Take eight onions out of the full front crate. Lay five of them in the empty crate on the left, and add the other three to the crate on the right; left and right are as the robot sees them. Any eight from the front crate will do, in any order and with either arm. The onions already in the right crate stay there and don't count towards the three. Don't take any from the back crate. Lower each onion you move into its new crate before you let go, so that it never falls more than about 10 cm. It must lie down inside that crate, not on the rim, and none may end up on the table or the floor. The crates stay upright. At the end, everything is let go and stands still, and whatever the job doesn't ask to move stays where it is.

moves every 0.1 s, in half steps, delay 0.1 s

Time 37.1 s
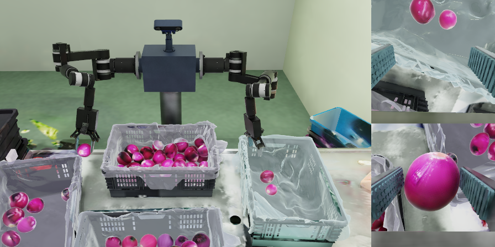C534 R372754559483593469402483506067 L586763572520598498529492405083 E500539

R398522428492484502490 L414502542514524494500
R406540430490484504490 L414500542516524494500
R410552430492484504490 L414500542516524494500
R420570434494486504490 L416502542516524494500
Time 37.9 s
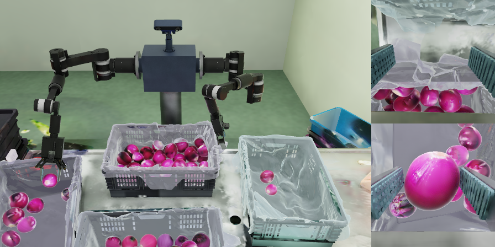C534 R337779529486587453404477485067 L548764590530595511493514401083 E500539

R484620466496492502490 L414506544516522498500
R492606472498494500490 L416508546516520498500
R496590480 L416510548516520498500
R500566486 L420520548514518498500
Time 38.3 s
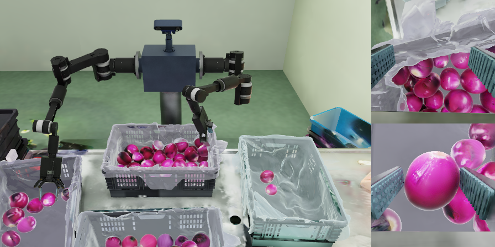C534 R333803523488586450405475480067 L530765599534592518478526406083 E500539

R500550490 L422528550512516498500
R500542490 L452538542508510498500
R500540490 L478548532504506500500
R500522496 L492530518
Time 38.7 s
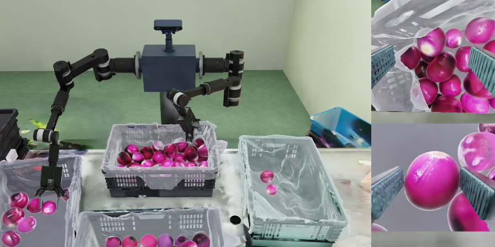C534 R332812520488586450405475480067 L517772609537590522468534412083 E500539

R502506500 L500506504
hold
hold
hold
R502498500500500502519 L510524506498498498500
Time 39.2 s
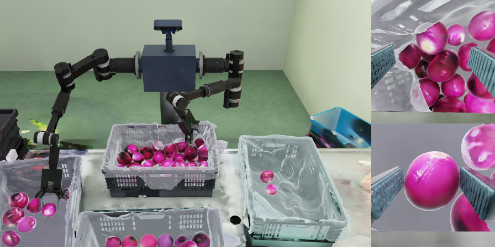C534 R332815520488586451405475480067 L516775611537590523468535412083 E500539

R502498500500500502519 L520550514
R500498500500500502516 L528564518500498498500
R500500502500500502507 L532570520498498496500
R502484510 L526558514
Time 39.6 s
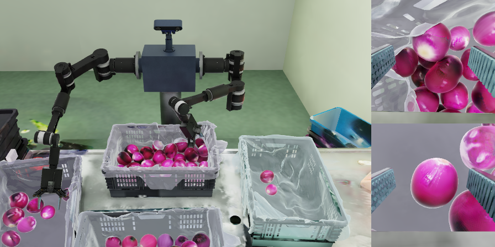C534 R332815520487586451405474480083 L521785613538590522470534411083 E500539

R504468518 L520542510
R502450524 L516536510
R504438526 L516534508
R502416530 L514534508
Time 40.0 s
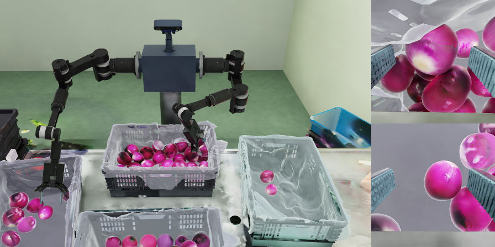C534 R334807523487586450406474480083 L525795615539590521470534411083 E500539

R502398532 L514532508
R504390530 L510518504
R502386528 L504506500
R504390526 L500502500500500500473
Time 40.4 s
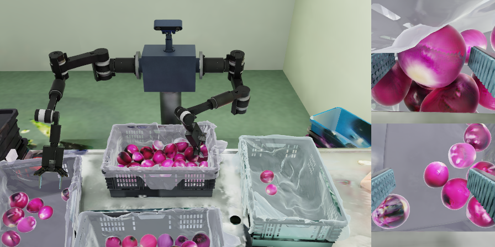C534 R336786530487586450406474479083 L528800617539590521470534411083 E500539

R504396526 L500500500500500500473
R504416520 L500500500500500500481
R502434514 L500500500500500500484
R498466508 L500498500500500500484
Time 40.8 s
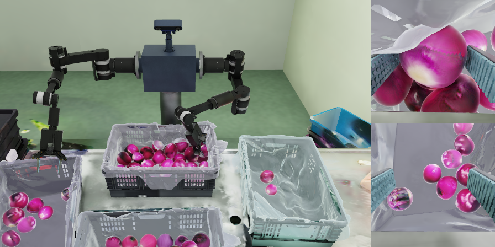C534 R337767535487586450406474479083 L528800617539589521470534411074 E500539

R498490502 L500500500500500500484
hold
hold
hold
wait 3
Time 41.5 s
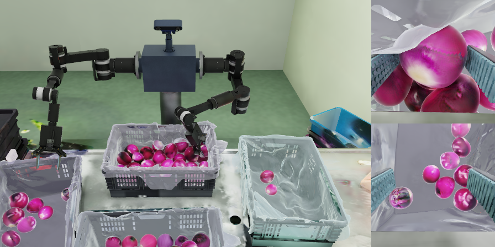C534 R337763535487585450406474480083 L528800617539589521470534411074 E500539

L494480496
L490460494
L486434492
L484412492
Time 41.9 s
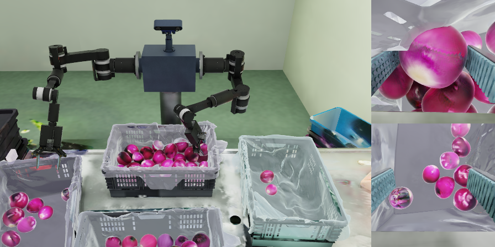C534 R337763535487585450406474480083 L526794616539590521470534411074 E500539

R524500514502506496500 L486392486498500502490
R550500526504512494500 L490378482
R568500536504516492500 L518378474494500502490
R580500542504520490500 L544386470494500502490
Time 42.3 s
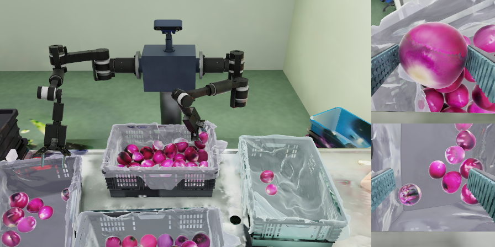C534 R343764540487587453403478487083 L524770612538590520470532410074 E500539

R584500544506522490500 L580416468494500502490
R586500546508522488500 L606442464492498502490
R586500546508524488500 L620468464494498502490
R584500546508528490500 L626488466494498502490
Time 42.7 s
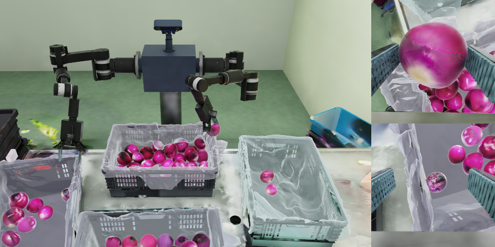C534 R361764550486590460401487505083 L542754605536592516468528409074 E500539

R584500544508528490500 L628496468494498502490
R586500544508530488500 L626498468494498502490
R586500546508532490500 L626500470492498502490
R586500546510532490500 L628500470492498502490
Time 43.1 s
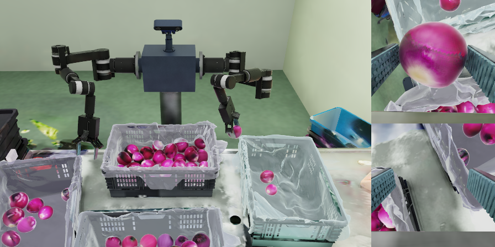C534 R379764560486594469404495528083 L569753599535593512468524408074 E500539

R586500544510532490500 L628498470494498502490
R586500544508532492500 L630498470494496502490
R586500546508532494500 L626504470492496502490
R588500548510534494500 L628508470492498502490
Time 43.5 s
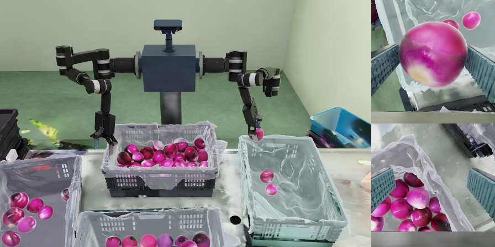C534 R398764570486597479415499553083 L597753592534594507468519407074 E500539

R588500546510534494500 L624526472494498502490
R586500546508532496500 L618544474494498502490
R586502548508532498500 L602572478494498502490
R586504546508532498500 L588592484494498502490
